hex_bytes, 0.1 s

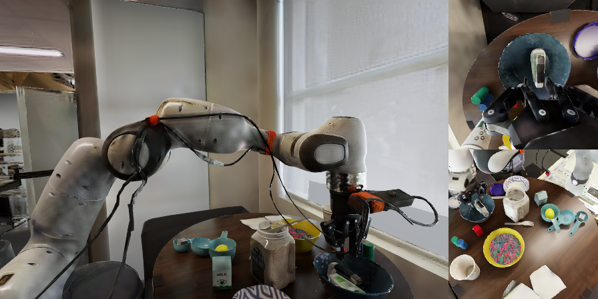R 308 313 540, 4 100 1, -96 5 -28, 40. Camera 416, 0 7 100, 100 2 0

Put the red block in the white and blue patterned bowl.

793785801827806890535
